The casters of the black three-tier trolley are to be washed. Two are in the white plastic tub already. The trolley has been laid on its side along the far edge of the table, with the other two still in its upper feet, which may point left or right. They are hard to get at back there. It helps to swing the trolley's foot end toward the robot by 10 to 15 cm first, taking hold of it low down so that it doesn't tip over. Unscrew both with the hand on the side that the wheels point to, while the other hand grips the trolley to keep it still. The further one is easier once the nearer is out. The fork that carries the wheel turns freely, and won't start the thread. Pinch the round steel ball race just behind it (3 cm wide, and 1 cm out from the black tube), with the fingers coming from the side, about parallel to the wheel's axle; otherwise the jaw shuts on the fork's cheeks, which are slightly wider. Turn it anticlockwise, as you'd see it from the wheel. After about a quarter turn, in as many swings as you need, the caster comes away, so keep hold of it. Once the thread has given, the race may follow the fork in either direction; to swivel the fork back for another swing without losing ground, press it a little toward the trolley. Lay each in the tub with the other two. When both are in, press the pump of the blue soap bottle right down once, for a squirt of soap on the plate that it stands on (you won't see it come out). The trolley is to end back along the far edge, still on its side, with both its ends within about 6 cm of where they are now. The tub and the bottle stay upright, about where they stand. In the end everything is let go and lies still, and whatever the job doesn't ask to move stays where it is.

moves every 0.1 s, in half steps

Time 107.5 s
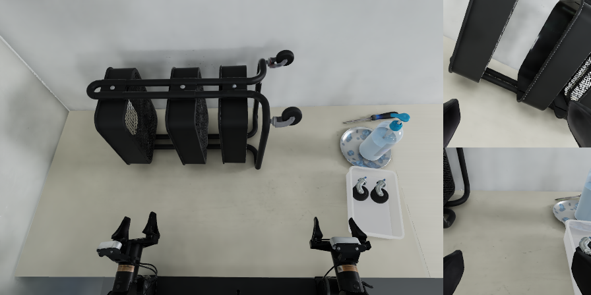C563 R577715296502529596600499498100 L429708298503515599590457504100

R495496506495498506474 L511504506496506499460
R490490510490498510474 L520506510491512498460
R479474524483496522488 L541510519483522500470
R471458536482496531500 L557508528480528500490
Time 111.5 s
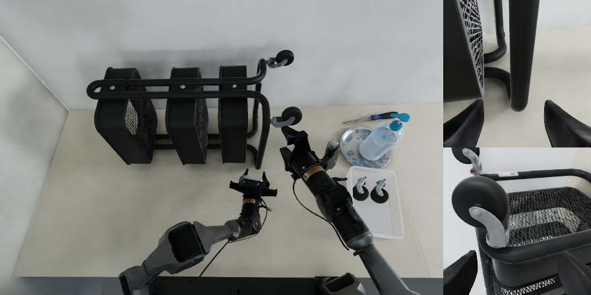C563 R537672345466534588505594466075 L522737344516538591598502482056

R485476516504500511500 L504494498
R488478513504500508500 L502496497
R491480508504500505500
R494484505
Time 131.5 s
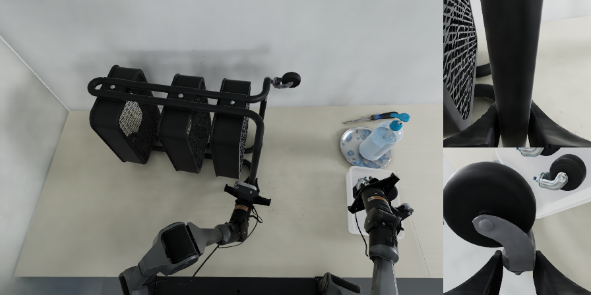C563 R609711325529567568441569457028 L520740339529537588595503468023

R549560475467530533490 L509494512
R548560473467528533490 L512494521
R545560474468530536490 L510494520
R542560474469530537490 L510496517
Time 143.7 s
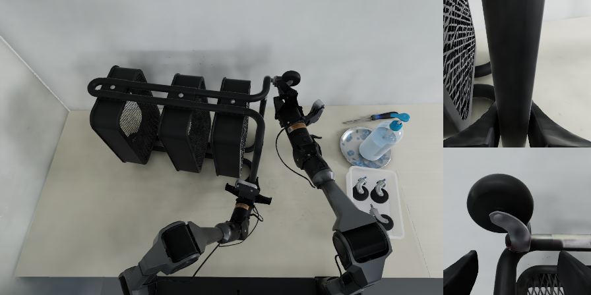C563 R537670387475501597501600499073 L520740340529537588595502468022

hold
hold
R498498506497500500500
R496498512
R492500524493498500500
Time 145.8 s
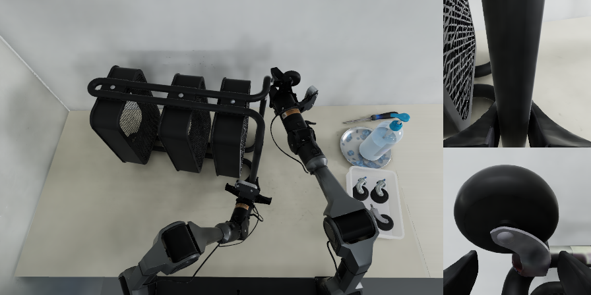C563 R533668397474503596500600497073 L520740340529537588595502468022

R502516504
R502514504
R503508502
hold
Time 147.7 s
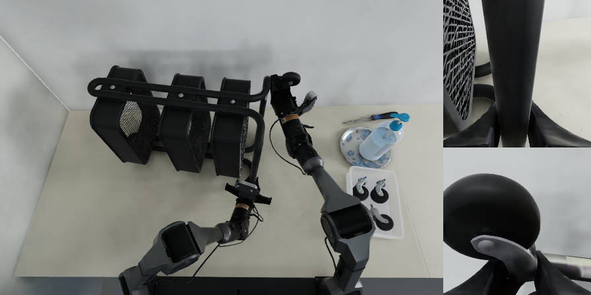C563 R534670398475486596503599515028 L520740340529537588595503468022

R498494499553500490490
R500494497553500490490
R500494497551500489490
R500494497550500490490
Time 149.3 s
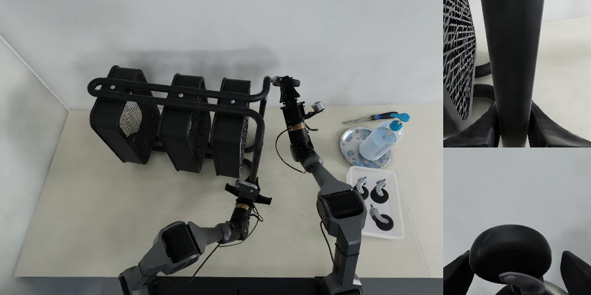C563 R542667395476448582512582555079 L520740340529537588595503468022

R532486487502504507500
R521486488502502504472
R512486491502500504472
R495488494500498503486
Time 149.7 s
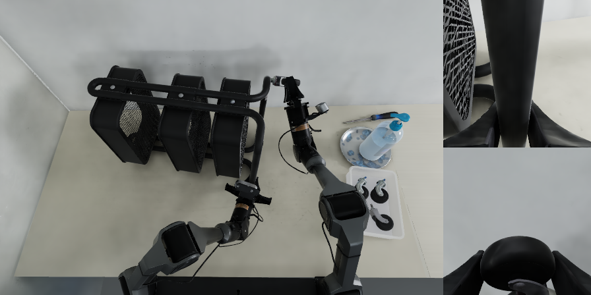C563 R545666394477447582512582556059 L520740340529537588595503468022

R486494499499496502493
R482494501488496503493
R479492504476496505493
R484492505462496507490
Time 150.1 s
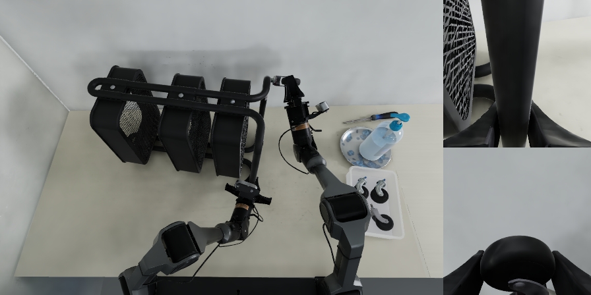C563 R545666395478452585512586551059 L520740340529537588595503468022

R484494505453496509490
R486498505449496511504
R486498505449496511500
R489500504449498511490
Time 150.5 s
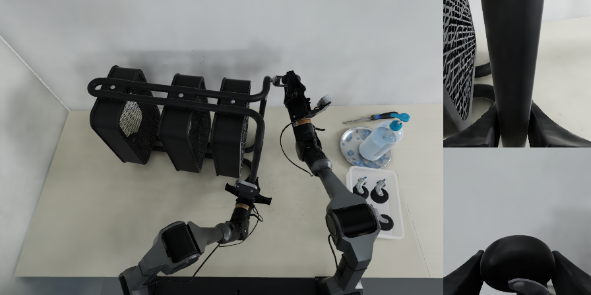C563 R545666396481476595507596526059 L520740340529537588595503468022

R490498503449498511490
R490498503449498511504
R490498503449498511500
R492498501449498511500
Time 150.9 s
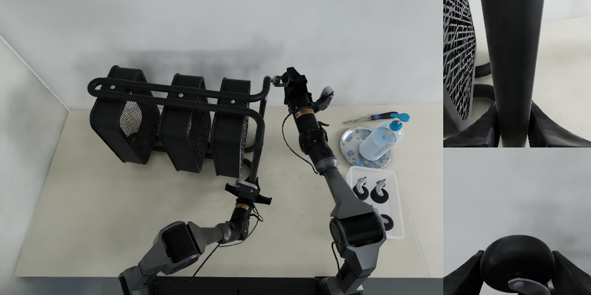C563 R545666398482503598502600497059 L520740340529537588595503468022

R493500500449498511500
R493504500448498509490
R497506500447502510490
R497506498450502507504
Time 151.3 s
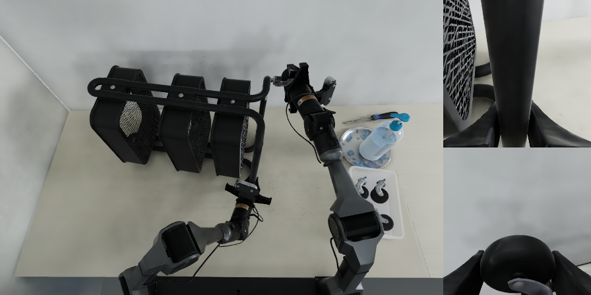C563 R545667399481530593497595469059 L520740340529537588595503468022

R497506498450500510500
R495506496458500509500
R496506495464500508500
R502502494478502506500
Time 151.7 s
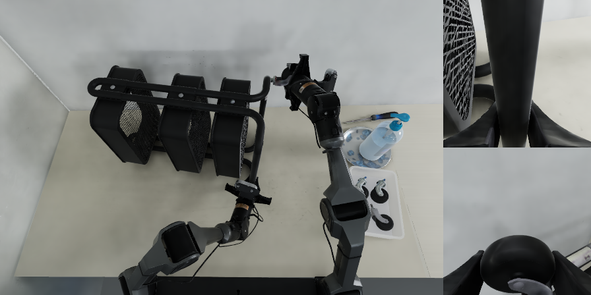C563 R545668399481550584494585448059 L520740340529537588595503468022

R507502490489502504500
R495498494496500505522
R480494497499498504522
R464494498501494506512
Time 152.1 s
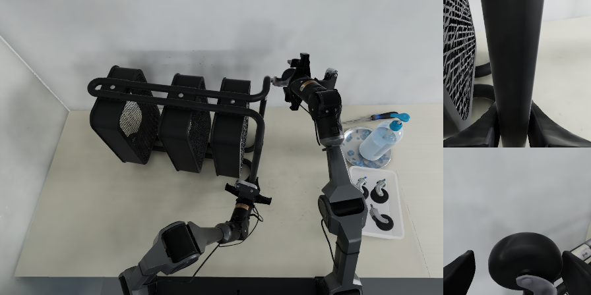C563 R545667399480551584493584447079 L520740340529537588595503468022

R452502497498494506500
R447510497498492506500
R452510497496494505500
R461508498496494505500
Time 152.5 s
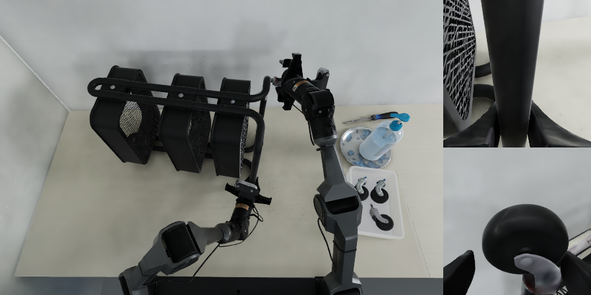C563 R539668400476550583493585447079 L520740340529537588595503468022

R471508496496496505500
R477514490498496503500
R478518489
R480510487
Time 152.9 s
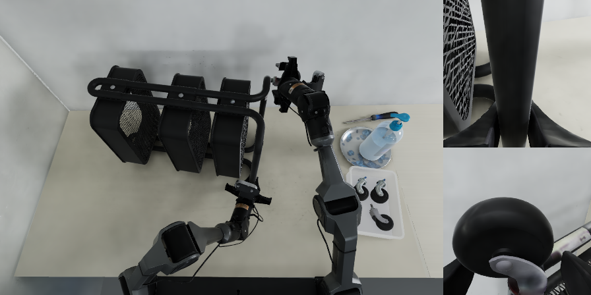C563 R537672400475552582493583445079 L520740340529537588595503468022

R480496487502496504478
R485490486502496504478
R488488489503498502490
R490490490
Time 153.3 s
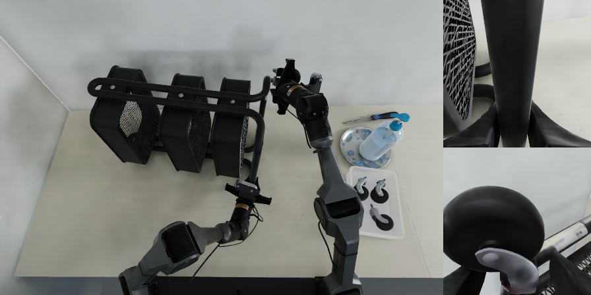C563 R535673399474552582493583445059 L520740340529537588595503468022

R492490491
R492490491
R492488491
R494490495
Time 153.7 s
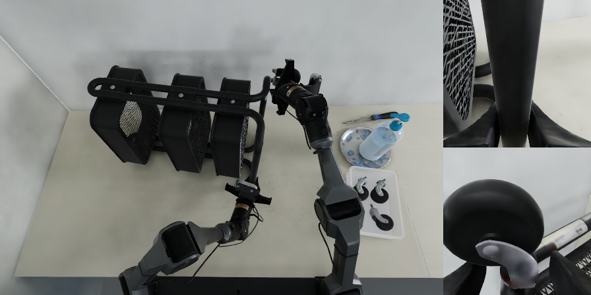C563 R534672398473551582493583445059 L520740340529537588595503468022

R497492498
R498496499
hold
hold
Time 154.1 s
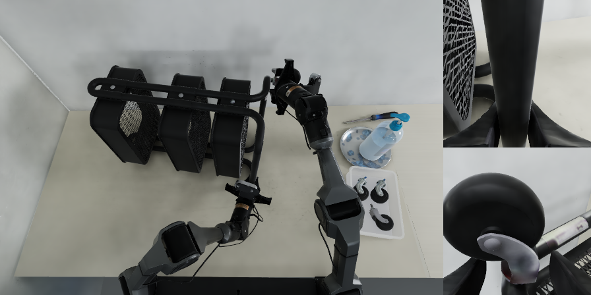C563 R534672398473551582492583445059 L520740340529537588595503468022

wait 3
R500498500504500501500
R498498499507498500500
R498498499507498500460
R496502499506498499460
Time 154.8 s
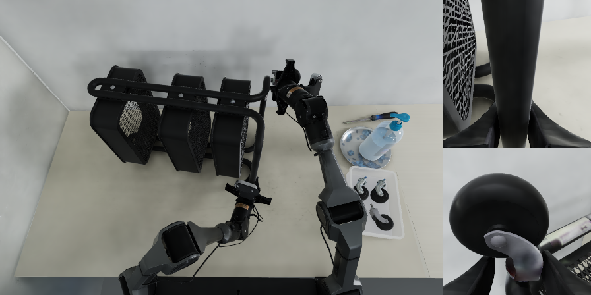C563 R534671398473548583492585448036 L520740340529537588595503468022

R496504499504498498460
R494500501506500499473
R494498501520498497473
R494498501532498494473
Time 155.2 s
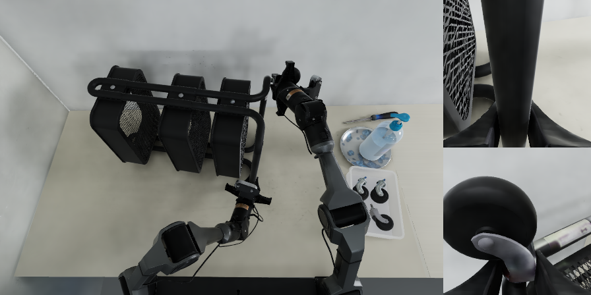C563 R534671397474544586493588453028 L520740340529537588595503468022

R496496502542498491490
R494496501547498491490
R494496501550498490490
R494496501551498489490
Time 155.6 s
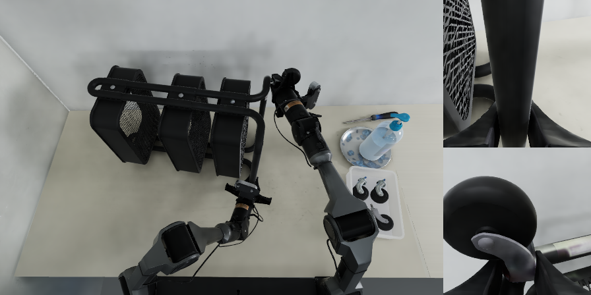C563 R534671398474522594496597477028 L520740340529537588595503468022

R494496501551500489490
R496496502554500485490
R496496502552502487490
R494496501552500487490
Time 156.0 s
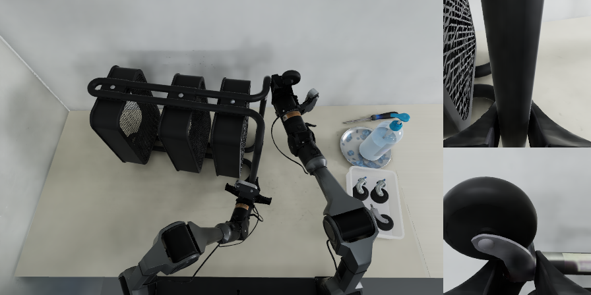C563 R534670397475496597501600504028 L520740340529537588595503468022

R494496501554500488490
R496496502553500490490
R496496502553500490490
R496496499554500488490
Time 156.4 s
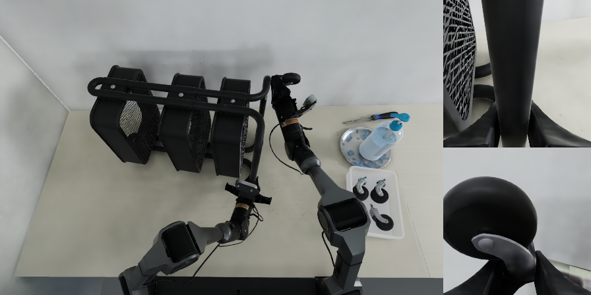C563 R535670398474471592506595532028 L520739340529537588595503468022

R494496498554500488490
R494494498552500487490
R497496498543498490490
R498496499532498491490
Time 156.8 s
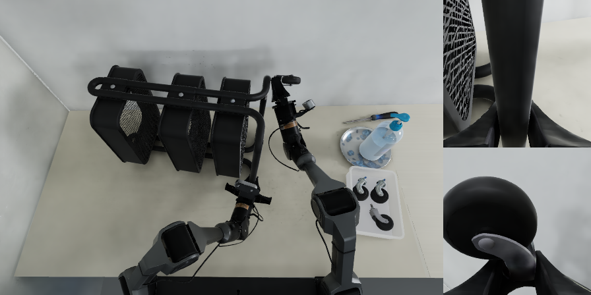C563 R535670398472449581510583555028 L520739340529537588595503468022

R507498498518500493490
R512498497509500494490
R514498498
R517498498
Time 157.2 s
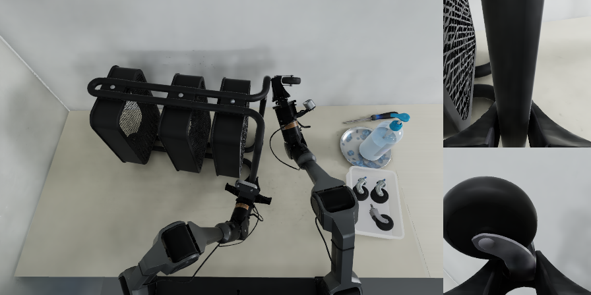C563 R535669397470446578511580559028 L520740340529537588595503468022

R522500497
R527500498
R527500498
R521498498
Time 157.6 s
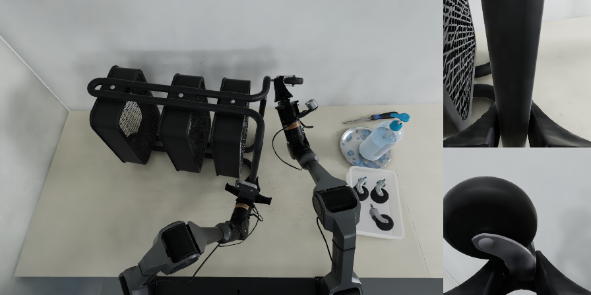C563 R537670397470446579512580559028 L520740340529537588595503468022

R515498496
R512496497
R512496497
R512496497
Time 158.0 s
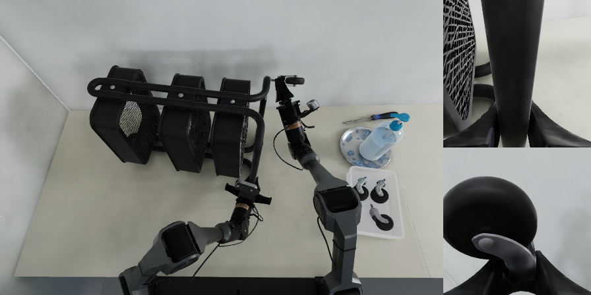C563 R538670397470447579512580559028 L520740340529537588595503468022

R508496496
R504498498
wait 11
R500498497
hold
R500498497
R500498497
hold
hold
hold
R505500494496504495490
R510500490492508491490
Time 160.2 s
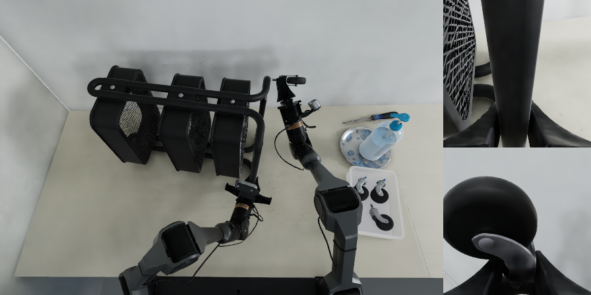C563 R539669397470447579513580559028 L520740340529537588595503468022

R519504482483516480490
R527508478474522471490
R534522478467526465490
R539538482459528461490
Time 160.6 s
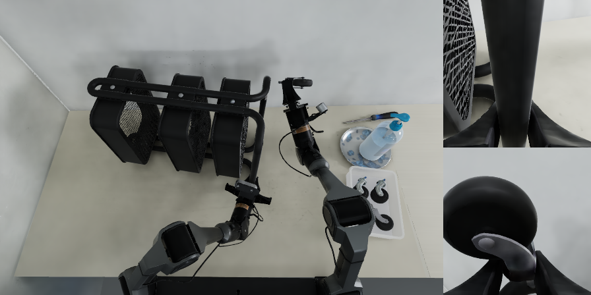C563 R543665390472454584528580553028 L520740340529537588595503468022

R543552480455528461490 L502500504500498500490
R546558475453526459490 L503500510
R550562467453526459490 L508500523500496500490
R553564463454526458490 L513498535500492500490
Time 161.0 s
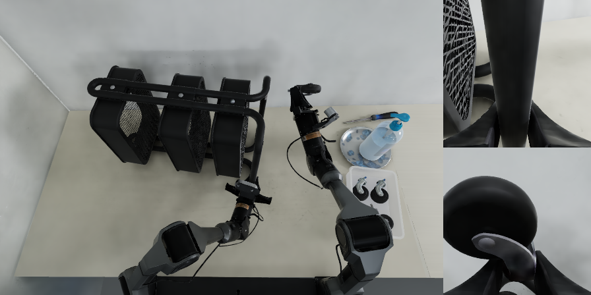C563 R550668384476473593550579536028 L521740340528537589595503469022

R555568457454524458490 L517498548500490500490
R558572453454522458490 L518498556500492500490
R561576449455522461490 L517498558500492500490
R562578444455522461490 L515498559500492500490
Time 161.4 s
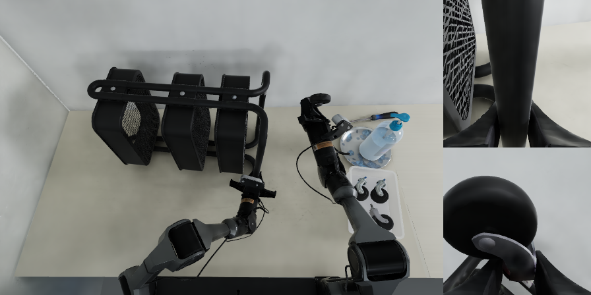C563 R559672375483491598569570519028 L524740346524536590596503474022

R543568460462516471490 L511500548
R544570458460514473490 L509500547
R550574450459514471490 L510500550500496500490
R545570454462512477490 L509500547
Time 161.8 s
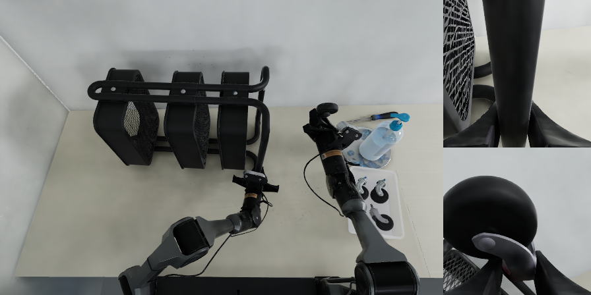C563 R566677369489504599579561506028 L526740350521536591597502477022

R546574449461512475490 L510500550499496502490
R551578443459512471490 L509500552
R544574448460512473490 L507500548499498502490
R548576443458512473490 L507500548499498502490
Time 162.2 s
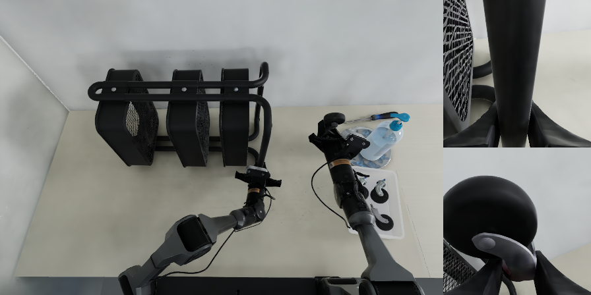C563 R573682361496516599587549495028 L528740355518536591598502480022

R550580437456512472490 L507500550499498502490
R547576441458512479490 L505500546
R547580438457510480490 L503500540499500502490
R551582433454510481490 L500502533
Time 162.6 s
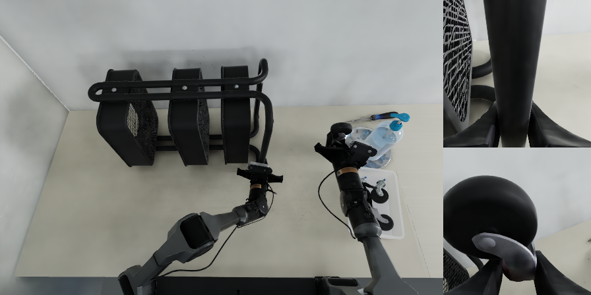C563 R580687354505528596592537485028 L529740358516536592598502482022

R545578437456510482490 L498502529
R546582432454508481490 L498500526
R548584426451508478490 L496502525
R545580431453508482490 L498502523
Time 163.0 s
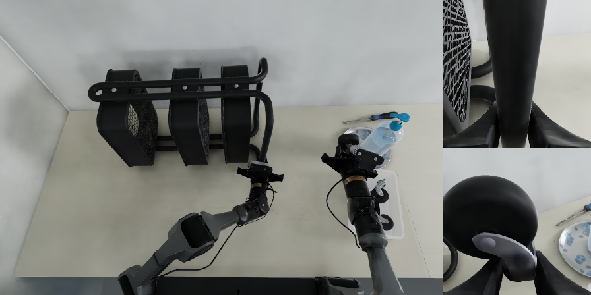C563 R588693346513541590594523476028 L529740359517537592598502482022

R544582428452508484490 L495502514
R546584422449508484490 L492502504
R540578427453508489490 L490502500
R539580425449508491490 L486502492
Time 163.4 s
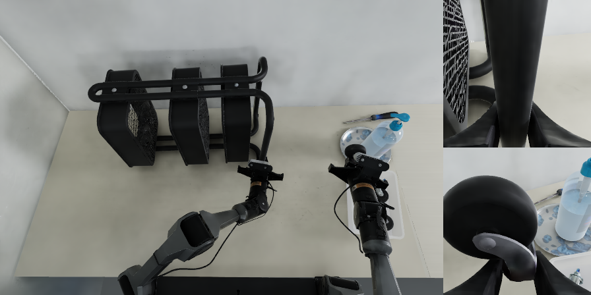C563 R595700338521553582595509470028 L530740360518537591598501480022

R540582420446508492490 L484502485
R531576428451506495490 L483504482
R532576424448506496490 L485502486
R536578419444506498490 L486502489
